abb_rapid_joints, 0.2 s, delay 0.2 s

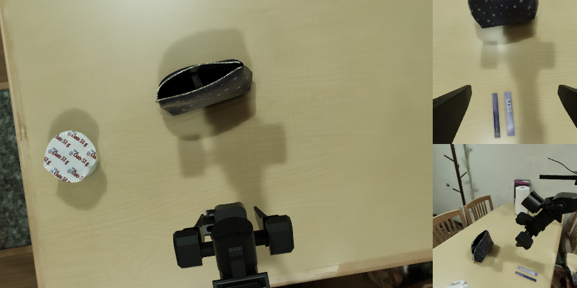R joints 1 86 73 -44 0 1, 385 9 205, 54 1 -84, 1 -100 0, 86. Camera 434 18 1213, 8 0 -100, -13 -99 -1
MoveAbsJ [1.5,86.2,72.6,-43.6,0.4,0.7], vmax, fine, tool0;
g_MoveTo 85.8;

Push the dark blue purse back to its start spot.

Stop;
